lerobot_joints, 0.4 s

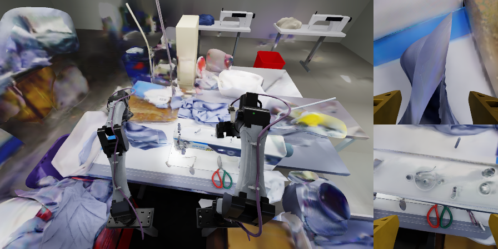R joints -13 77 98 -83 -6 -12, 274 -256 319, 47 -1 -88, 1 -100 1, 93. L joints 10 144 143 -73 -18 -49, 524 360 118, 19 35 -92, 88 -47 1, 69. Camera -126 -52 828, 66 -1 -75, -1 -100 1
{"right_j1.pos": -13.3, "right_j2.pos": 76.9, "right_j3.pos": 97.7, "right_j4.pos": -83.5, "right_j5.pos": -5.7, "right_j6.pos": -12.3, "right_grip.pos": 100, "left_j1.pos": 10.5, "left_j2.pos": 144.2, "left_j3.pos": 143.2, "left_j4.pos": -73.3, "left_j5.pos": -18.1, "left_j6.pos": -48.9, "left_grip.pos": 74}

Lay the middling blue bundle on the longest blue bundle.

{"right_j1.pos": -13.3, "right_j2.pos": 76.9, "right_j3.pos": 97.7, "right_j4.pos": -83.5, "right_j5.pos": -5.7, "right_j6.pos": -12.3, "right_grip.pos": 100, "left_j1.pos": 11.0, "left_j2.pos": 151.3, "left_j3.pos": 147.9, "left_j4.pos": -76.8, "left_j5.pos": -11.9, "left_j6.pos": -47.2, "left_grip.pos": 31}
